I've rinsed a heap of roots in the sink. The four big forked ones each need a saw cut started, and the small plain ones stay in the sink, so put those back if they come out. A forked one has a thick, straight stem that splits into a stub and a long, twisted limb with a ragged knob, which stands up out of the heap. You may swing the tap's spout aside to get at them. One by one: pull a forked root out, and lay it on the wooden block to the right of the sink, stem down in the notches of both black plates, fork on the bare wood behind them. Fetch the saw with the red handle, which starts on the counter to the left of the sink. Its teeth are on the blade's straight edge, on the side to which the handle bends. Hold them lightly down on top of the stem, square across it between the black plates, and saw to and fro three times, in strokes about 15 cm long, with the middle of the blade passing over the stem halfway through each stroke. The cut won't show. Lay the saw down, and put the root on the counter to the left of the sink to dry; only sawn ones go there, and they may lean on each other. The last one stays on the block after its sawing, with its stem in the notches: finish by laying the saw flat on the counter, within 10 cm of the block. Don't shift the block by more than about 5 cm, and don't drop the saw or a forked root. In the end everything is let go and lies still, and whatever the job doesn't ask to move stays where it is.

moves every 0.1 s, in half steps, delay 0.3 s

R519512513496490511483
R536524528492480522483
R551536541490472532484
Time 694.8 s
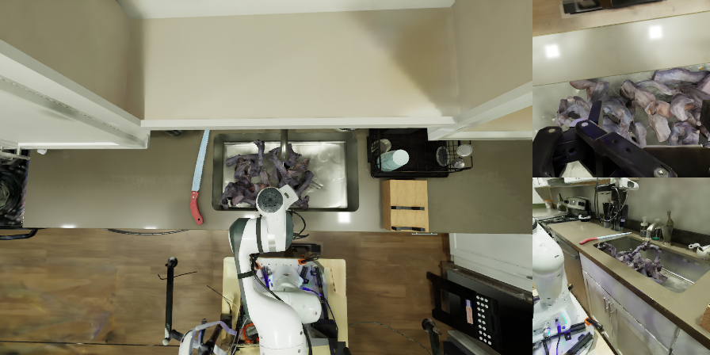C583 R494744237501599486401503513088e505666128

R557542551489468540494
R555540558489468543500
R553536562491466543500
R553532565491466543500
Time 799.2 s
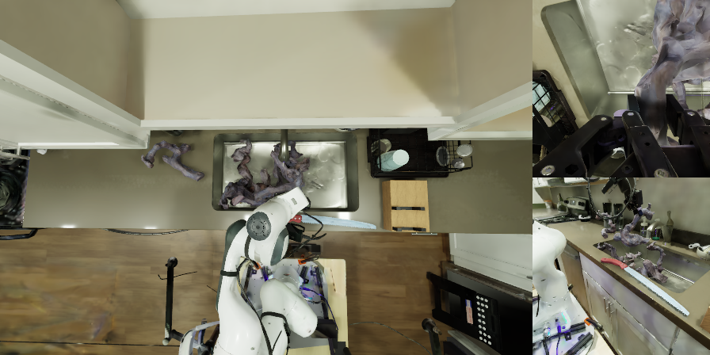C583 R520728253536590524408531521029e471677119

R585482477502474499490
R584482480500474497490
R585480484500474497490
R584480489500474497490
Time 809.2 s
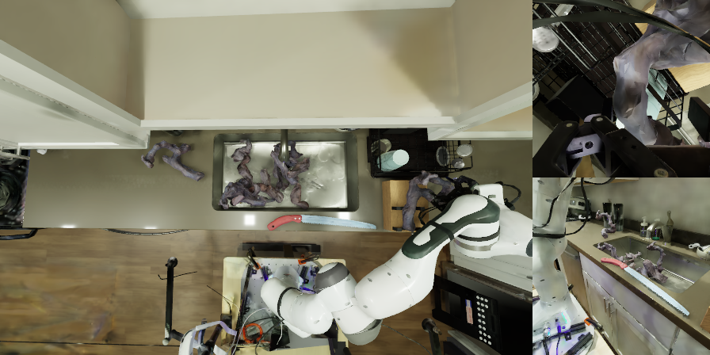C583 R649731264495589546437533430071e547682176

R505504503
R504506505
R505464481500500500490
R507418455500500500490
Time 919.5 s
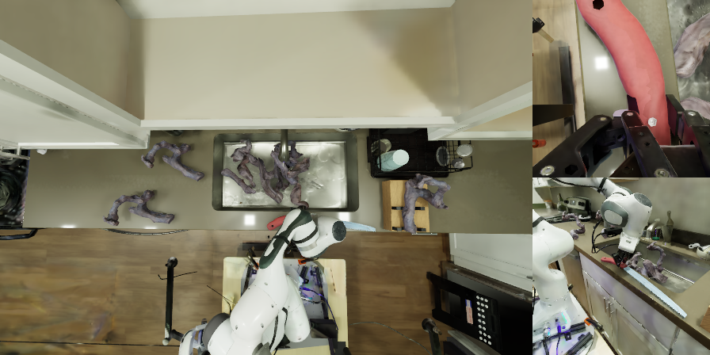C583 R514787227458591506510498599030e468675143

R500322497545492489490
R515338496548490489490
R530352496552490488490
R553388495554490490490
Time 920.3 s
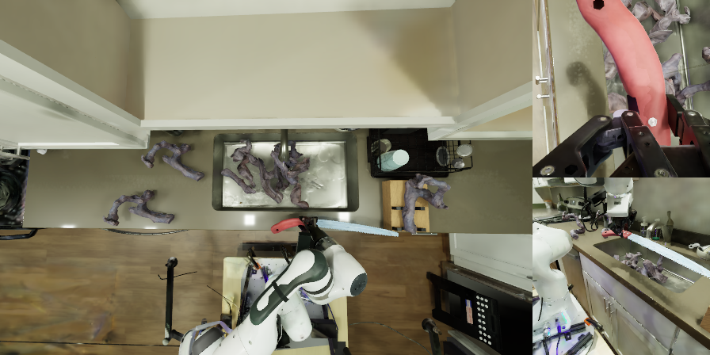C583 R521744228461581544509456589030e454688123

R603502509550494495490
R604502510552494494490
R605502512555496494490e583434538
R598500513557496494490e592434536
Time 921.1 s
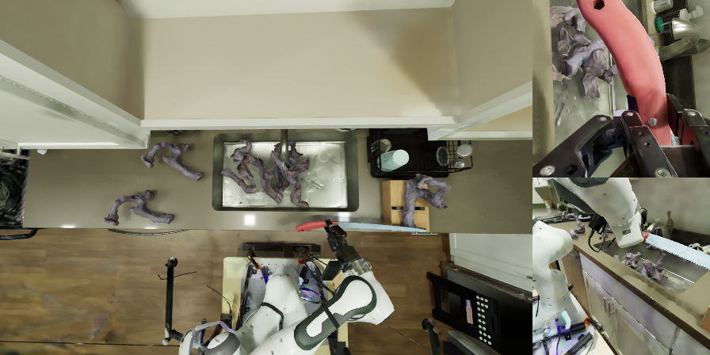C583 R547740227461550577505417556030e468677126

R537498511562494493490
R530498512562494493490
R529502510562496493490
R524512511546498496490
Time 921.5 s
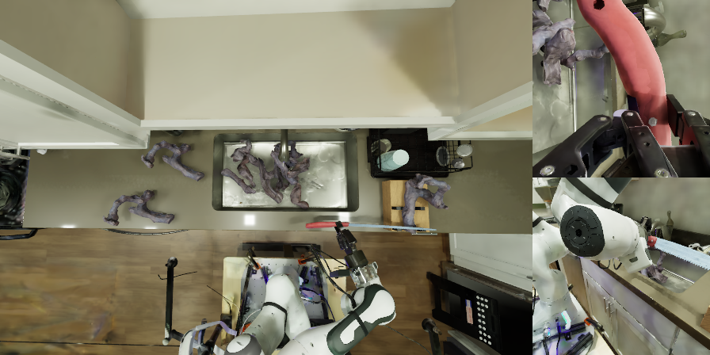C583 R556742227462528588503405531030e482670129

R519520510530498496490
R513518513517498496490
R510508512512496496490
R509502511509496495490
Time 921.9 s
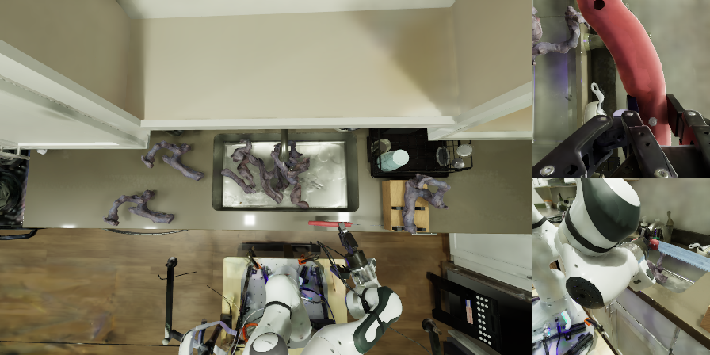C583 R559744227461505592502400507030e497666133

R508500509509498495490
R506502511509498498490
R505504509507498499490
R506502511507498499490
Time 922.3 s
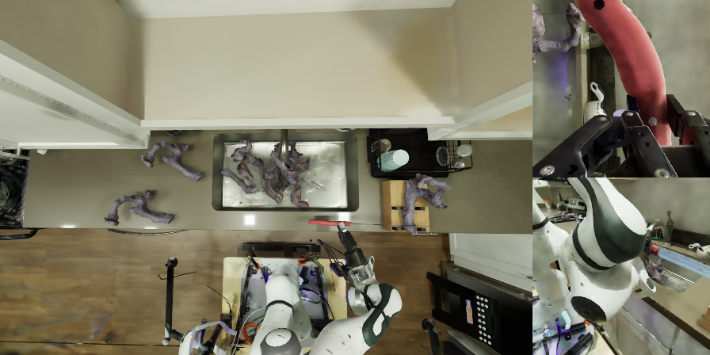C583 R560749227461503592502400503030e504665136

R506500511
R506498511
R506496511
R506494511
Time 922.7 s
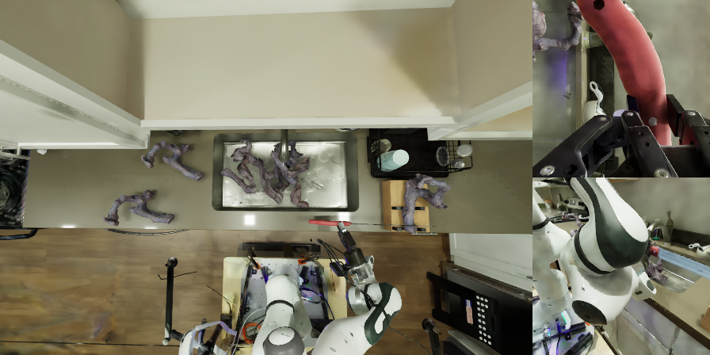C583 R560750227461502592500400502030e506665137

R505496509
R504496505
R501496502
hold
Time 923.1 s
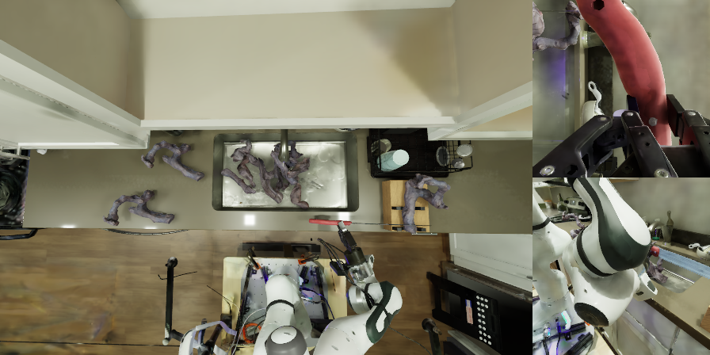C583 R560750228461500592501400501030e507664138

hold
hold
hold
hold
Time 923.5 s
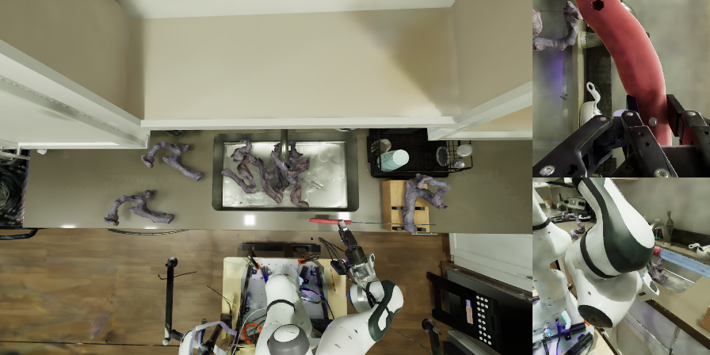C583 R561750228460500592501400500031e509664139

hold
hold
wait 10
R497504500
hold
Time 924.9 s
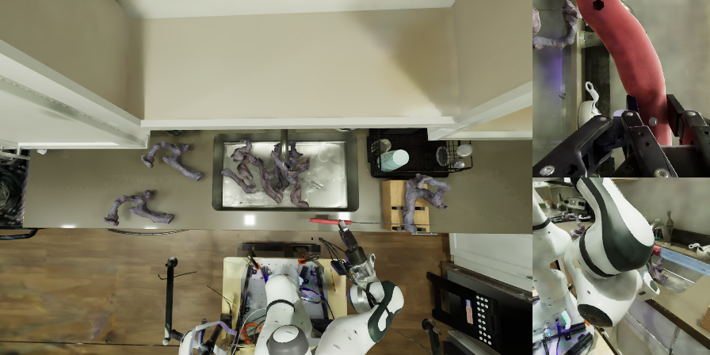C583 R561749228460499592500400500031e509664138

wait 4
R509514505
R518528509499500496490
R547530510
R577532512499500498490
R594528514
R608524512
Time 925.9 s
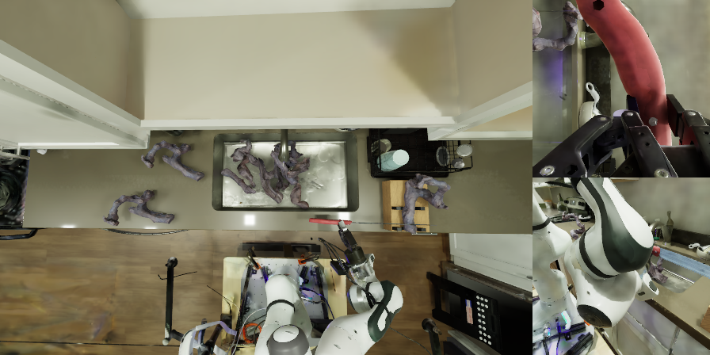C583 R561750228460499592500400500031e510664139

R613522508501498504490
R613520506502496506490
R615518504502496506490
R616516503501496507490
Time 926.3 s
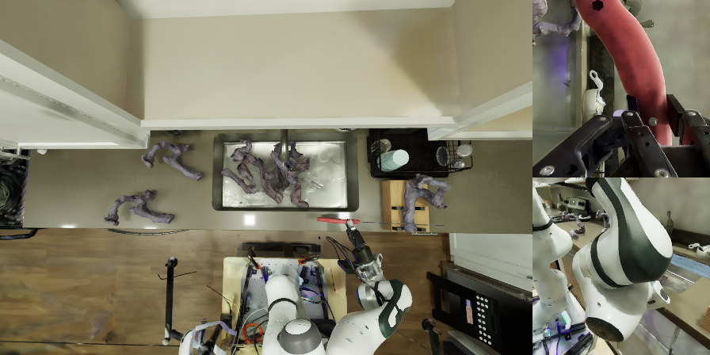C583 R571752229462501592499400501031e518665143

R615514502499496506490
R612510499499496506490
R611508497499496506490
R564504497499496506490
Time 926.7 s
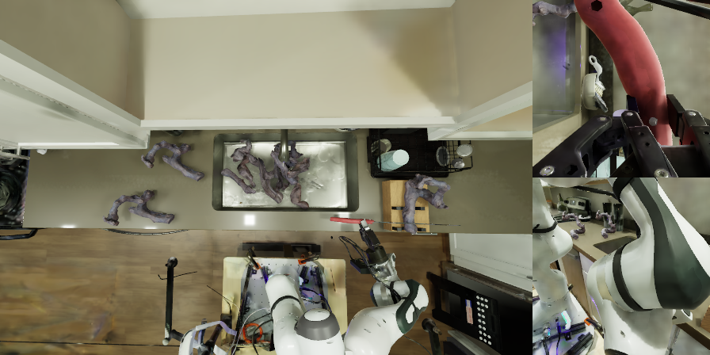C583 R585752229462500592499400500031e529667149

R515500496501496507490
R463500499501496507490
R431498497499498506490
R409498497
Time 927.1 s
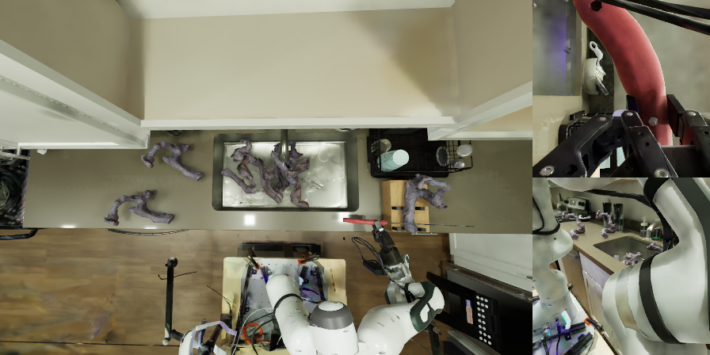C583 R597752228462500592499400500031e537670152

R392500498
R385504498
R385506498
R385506498
